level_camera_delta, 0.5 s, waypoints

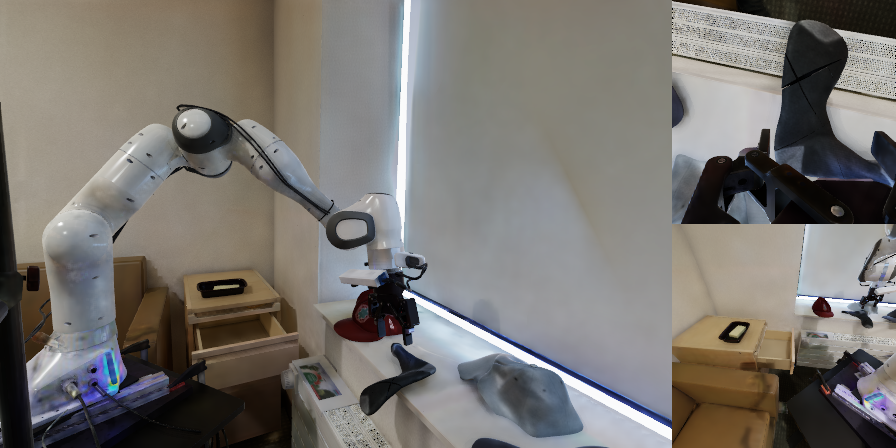R 146 361 733, 12 98 -17, -51 21 84, 90. Camera 521, 0 12 99, 100 -2 0

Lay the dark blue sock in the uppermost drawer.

R521598478497496501499
